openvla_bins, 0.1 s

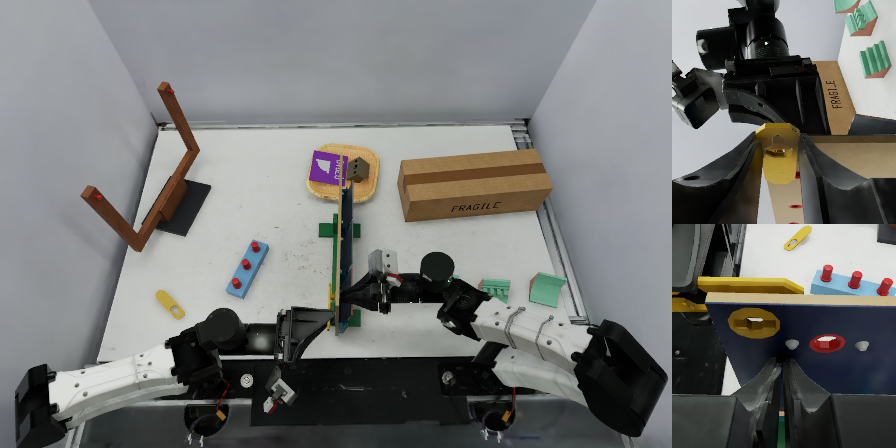R 19 146 826, -99 3 11, 3 -86 51, 0. L -17 181 768, 100 0 0, 0 50 87, 26. Camera 959, -2 -51 -86

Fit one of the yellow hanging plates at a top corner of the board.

128 127 128 128 128 129 0 130 128 128 128 128 128 0
